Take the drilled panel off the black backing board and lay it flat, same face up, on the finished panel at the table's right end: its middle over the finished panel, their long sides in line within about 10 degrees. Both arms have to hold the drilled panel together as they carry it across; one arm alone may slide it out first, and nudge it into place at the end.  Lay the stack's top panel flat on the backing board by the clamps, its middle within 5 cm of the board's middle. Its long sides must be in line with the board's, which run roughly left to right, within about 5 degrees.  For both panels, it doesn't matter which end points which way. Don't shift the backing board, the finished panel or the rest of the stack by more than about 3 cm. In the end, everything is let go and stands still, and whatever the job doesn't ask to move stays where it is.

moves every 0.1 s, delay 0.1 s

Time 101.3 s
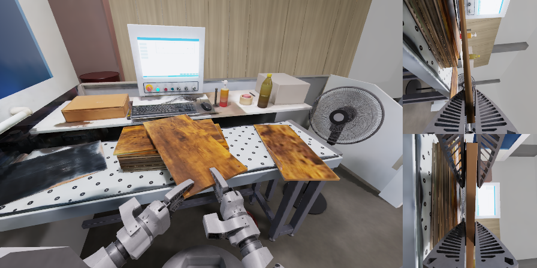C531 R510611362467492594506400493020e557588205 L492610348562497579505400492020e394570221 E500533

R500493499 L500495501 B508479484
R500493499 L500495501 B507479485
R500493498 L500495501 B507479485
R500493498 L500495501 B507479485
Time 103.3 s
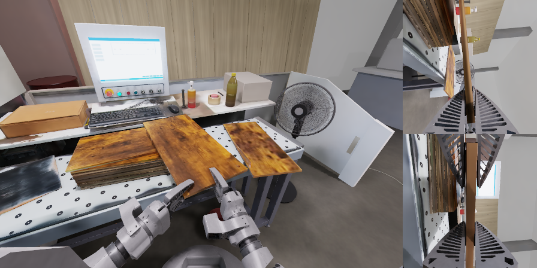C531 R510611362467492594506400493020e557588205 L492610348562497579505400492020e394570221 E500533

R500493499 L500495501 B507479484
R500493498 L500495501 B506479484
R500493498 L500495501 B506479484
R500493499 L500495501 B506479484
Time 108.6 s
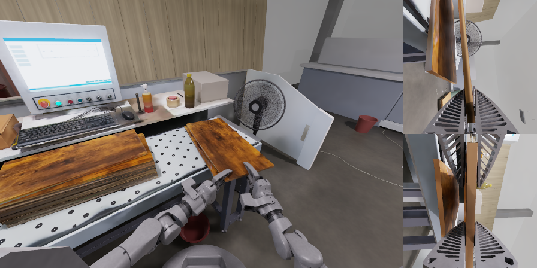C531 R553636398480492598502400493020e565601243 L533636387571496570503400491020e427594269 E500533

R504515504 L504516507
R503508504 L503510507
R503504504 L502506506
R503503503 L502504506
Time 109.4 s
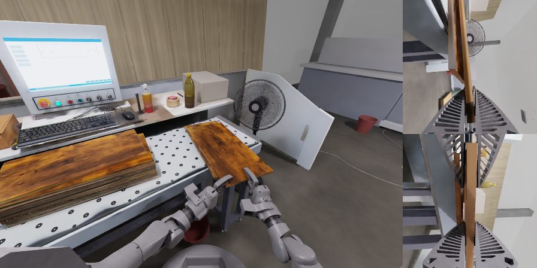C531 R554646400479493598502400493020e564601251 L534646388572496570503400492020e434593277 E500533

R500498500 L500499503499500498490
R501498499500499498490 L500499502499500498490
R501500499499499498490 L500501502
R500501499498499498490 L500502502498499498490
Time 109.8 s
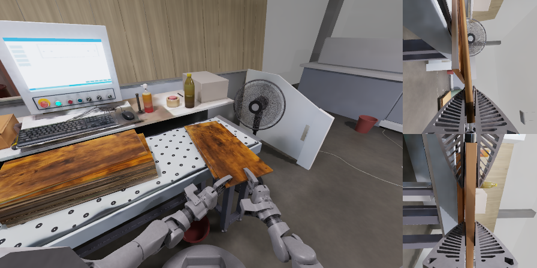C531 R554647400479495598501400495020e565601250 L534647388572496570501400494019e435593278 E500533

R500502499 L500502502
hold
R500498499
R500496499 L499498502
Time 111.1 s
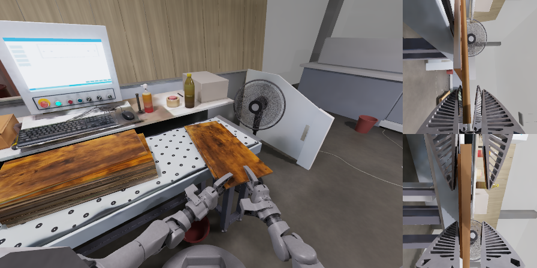C531 R553648400478496598500400496058e565601250 L535647389571496570499400495057e436593279 E500533

R504499499
R503499500
R502499500
hold
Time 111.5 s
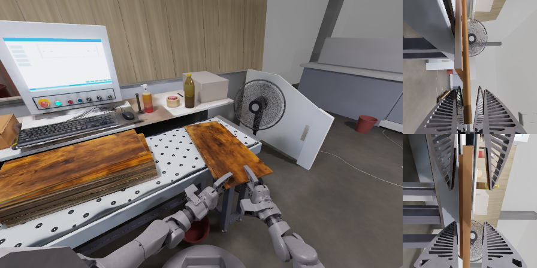C531 R554648400478496598499400496059e565601248 L534648389572496570499400496058e435593278 E500533

R504501485 L488500490
R507501471 L477501480
R507503465 L473504474
R507502463 L473505472
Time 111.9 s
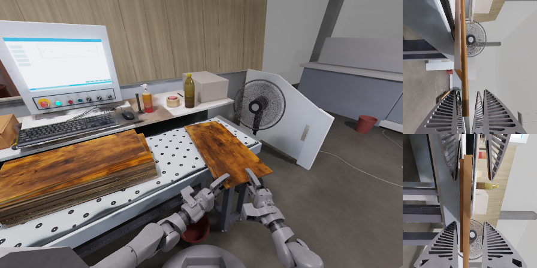C531 R555648391478497598498400496059e566601241 L528647384571496570499400495058e429593272 E500533

R508501462 L472504472
R509502464 L473504473
R506500478 L485489483499500504500
R503497490 L495474492498499508500
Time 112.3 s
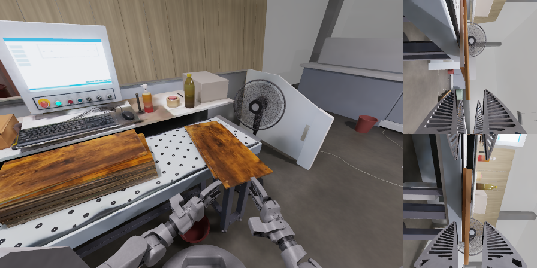C531 R558648379478497598498400496059e568599231 L519647375571499570502400497058e420593261 E500533

R502493497 L499464495498499510492
R502494498 L500464494498500510492
R501494498 L500463495498500510495e484494476
R501497498 L500475496499500506500e493497483
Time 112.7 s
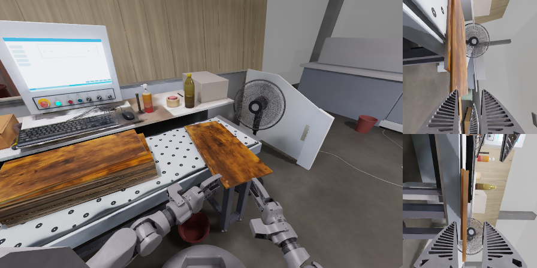C531 R558646378478497598498400496059e569599229 L518632376569512571516401501050e412590252 E500533

R502496498 L503475494498500506494
R502495498 L501471496497500509494
R502494498 L501460498498500510500
R502496499 L501474498499500506500
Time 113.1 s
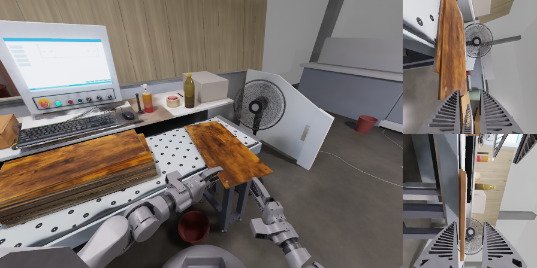C531 R558644378478497598498400496059e569598227 L519622375567523570528404505044e409588248 E500533

R502496498 L495473500500499507493
R502495498 L489471503498499510493
R502495498 L488462503498499511500
R501495498 L480468506499499511495
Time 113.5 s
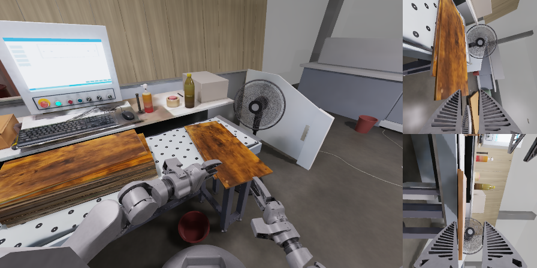C531 R559643377478497598498400496059e569598225 L515612375563535570540409510037e405586250 E500533

R501494497 L473474508499500511495
R502494497 L469481509498500511500
R502496498 L482487506500500507500e492492509
R501496499 L480493506500500505500
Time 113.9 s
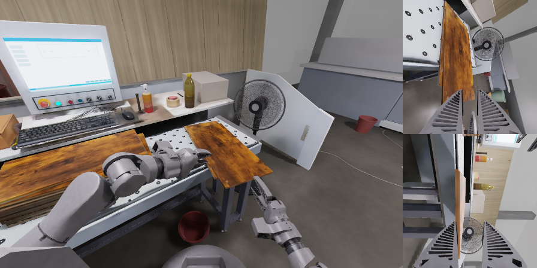C531 R559641376478497598498400496059e570597224 L505605378557544569551415513032e400580255 E500533

R501495498 L471497507499500506500
R501495498 L464498510499500508500
R501497498 L477501507499500505500
R501496499 L476501507499500505492
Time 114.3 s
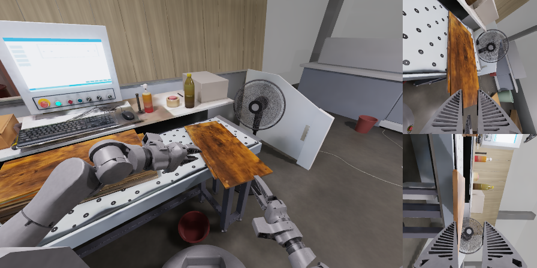C531 R559640376478497598498400496059e570597222 L494604380553550568557419514032e395575256 E500533

R502495498 L469501508499499506492e481474505
R502494498 L463500511499499508500e479469506
R501496498 L475499508500499505500
R501496498 L475499508500500505500
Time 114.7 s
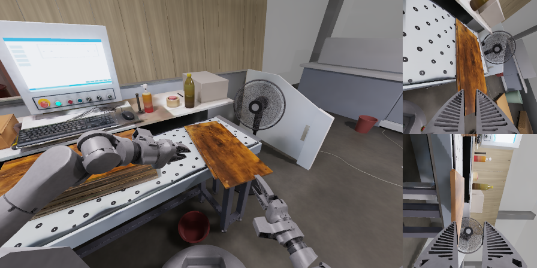C531 R559638375478497598498400496059e570596221 L483604383549555568563424516023e389566258 E500533

R501495498 L469501508498500506500e486473504
R501495498 L462500511498499507500e484467505
R501496499 L474498508500499505500
R501496499 L476498508500500505494
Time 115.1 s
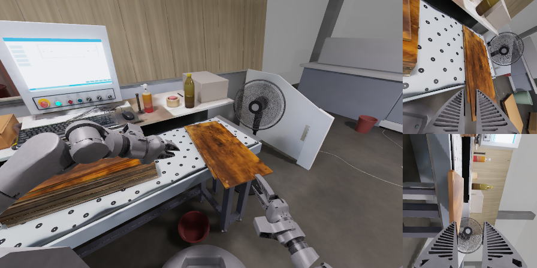C531 R559636374478497598498400496059e570596220 L471605386544561566569430519023e385558259 E500533

R501495498 L472498509499500506494
R501495497 L463497512499500507500e490469505
R501496498 L475498507500500505500e491472503
R501496498 L475498508500500505500
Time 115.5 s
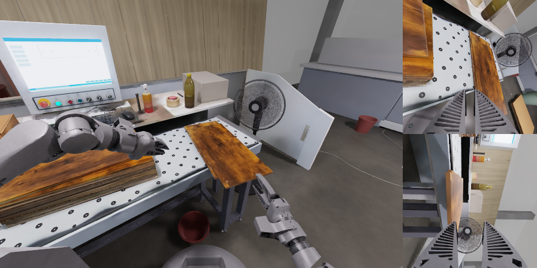C531 R559635374478497598498400496059e571595219 L459605388539565565574436520017e382550261 E500533

R501495498 L471499508499500505500
R501495498 L465498511499500506500
R501496499 L478498508500500504500
R501496499 L479497508500500504493
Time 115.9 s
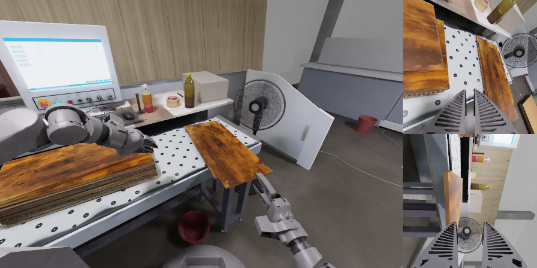C531 R560633373478497598498400496059e571595217 L447605391533569564578442522017e380543262 E500533

R501495498 L473499508499500506493
R501494497 L465498511499499507500
R501496498 L476498507499499504500
R501497498 L475498507499500504500
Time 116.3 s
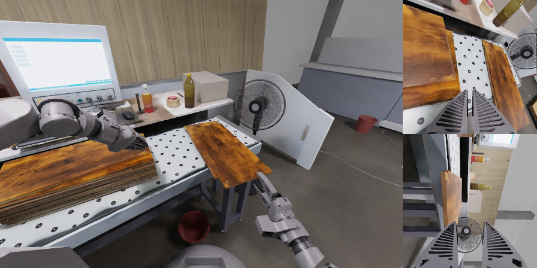C531 R560632372479497598498400496059e571594216 L437605394528572563582448524010e380539264 E500533

R501495498 L469500508498500506500
R501494498 L463498511499499507500
R500496499 L475496509500499505500
R500497498 L475498508499500505500
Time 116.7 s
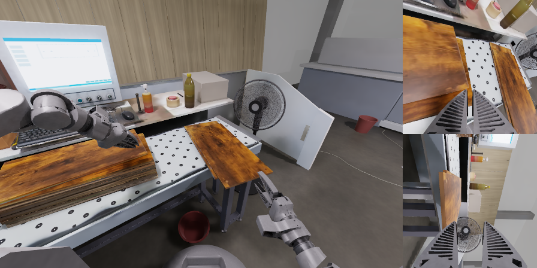C531 R560630372479497598498400496059e571594215 L426605397523576561585454525010e380536267 E500533

R500495498 L469500510498500507500
R501494498 L463497513499499508500
R501496498 L477495510500500505500
R501497498 L478498512499500506495
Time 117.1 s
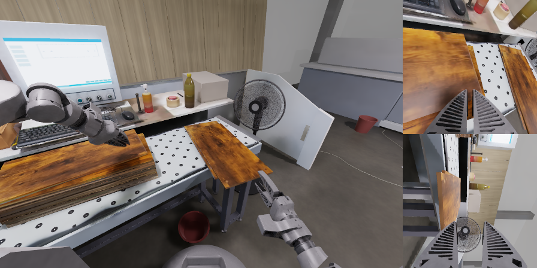C531 R560628371479497598498400496059e572593214 L414606400516579559589463526010e381535271 E500533

R500495498 L473502516498499508495
R500494498 L469498521499499509500
R500496498 L482496515500500505505
R501496498 L485499518499500506500
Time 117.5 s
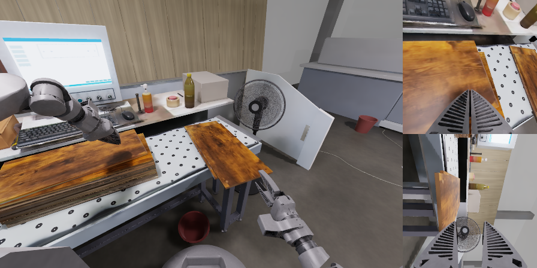C531 R560627371479497598498400496059e572593213 L403607405507582557592473528000e383535279 E500533

R501495498 L480506524498499510500
R501495498 L482502528498499510500e514490532
R500497499 L491498521499500506500e509486522
R500497499 L492491521501500505500
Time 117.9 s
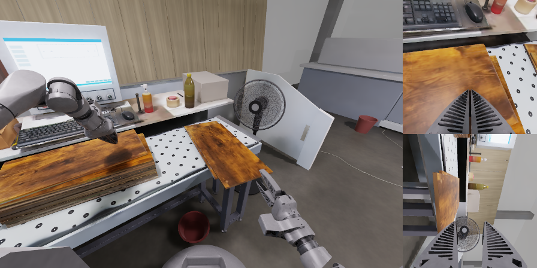C531 R561625370479497598498400496059e572592212 L395611412495585553594487530000e387534289 E500533

R500497499 L492497519500500506500
R500497499 L497501517499501505500
R500497499 L500500514500501503500
R500497499e506498498 L500500512500500502500
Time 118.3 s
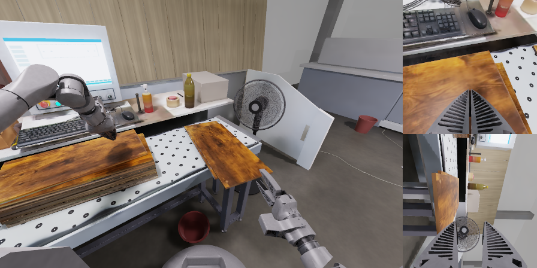C531 R561624370479497598498400496059e573592211 L391611418488585552595495531000e391531295 E500533

R501498499 L499502509500500502500e506490509
L501501508e504489507
R500499499 L498494509501500501500
L497497507
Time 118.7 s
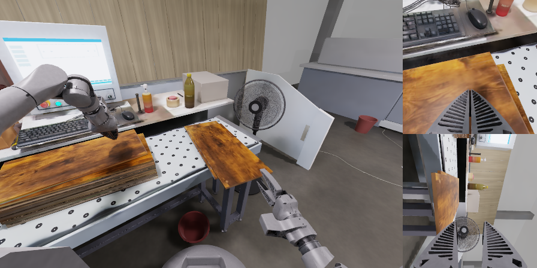C531 R561624370478497598498400496059e574591211 L389612420485585551595498531000e393528298 E500533

R500498500 L500501506500501501500
L500501505500501502500
L502501504
L503501503
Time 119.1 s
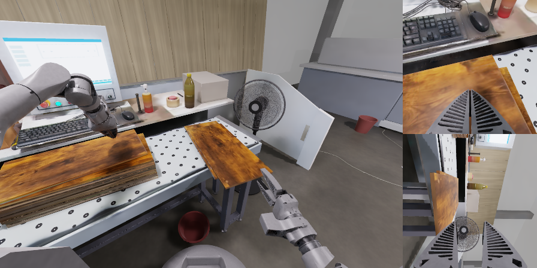C531 R561624370479496598498400496059e574591211 L388612422483584551595500531000e394527300 E500533

L502501501e501495502
L503501501
L501496503
L503498502
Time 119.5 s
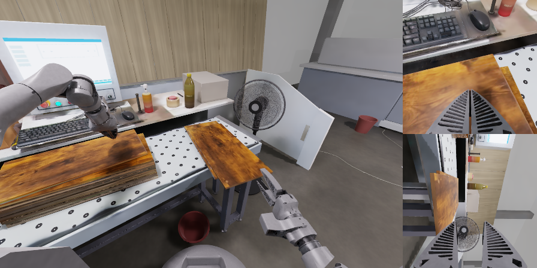C531 R561624370479496598498400496059e574591211 L388612422483585551595500531000e394527301 E500533

hold
B501504500
B501508500
B501513500
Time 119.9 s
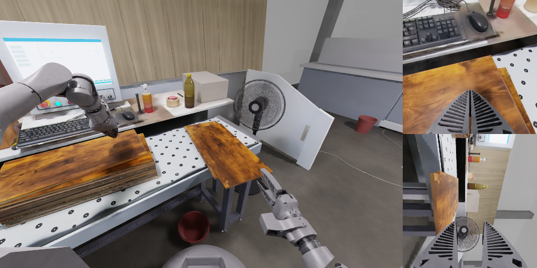C531 R561624370479496598498400496059e573591211 L389612422484585551595500531000e393526300 E500533

B502518500
B502520500
B502522500
B502522500
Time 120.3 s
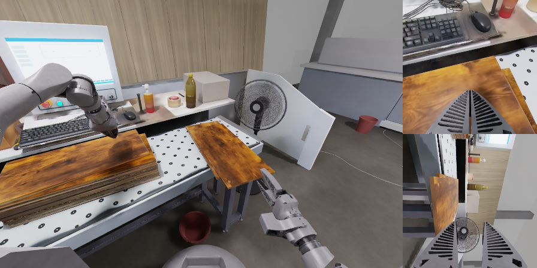C531 R561624370479496598498400496059e574591211 L389612422483585551595500531000e394526300 E500533

B502522500
B502522500
B502522500
B502522500
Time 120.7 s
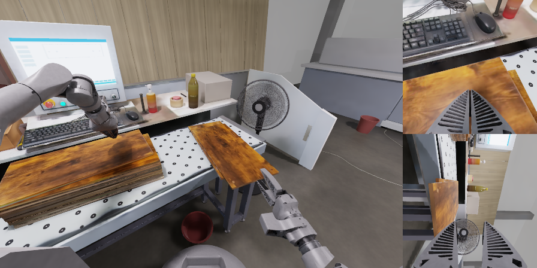C531 R561624370479496598498400496059e574591211 L389612422484585551595500531000e394526300 E500533

B502522500
B502522500
B502522500
B502522500
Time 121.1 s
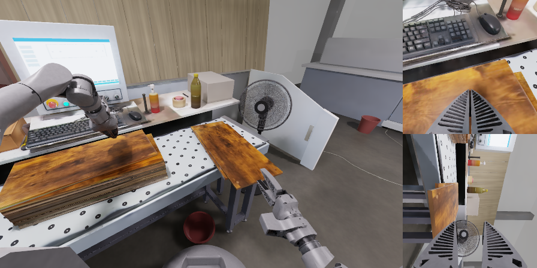C531 R561624370479496598498400496059e574591211 L389612422484585551595500531000e394526300 E500533

B502522500
B502522500
B502522500
B502522499
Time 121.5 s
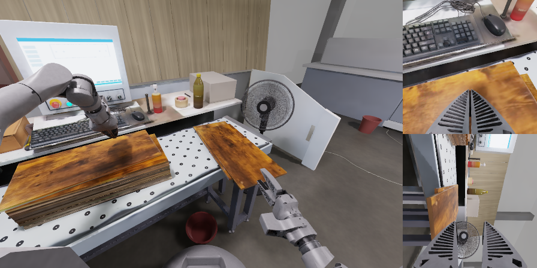C531 R561624370479496598498400496059e574591211 L389612422484585551595500531000e394526300 E500533

B502522500
B502522500
B502522500
B502522500
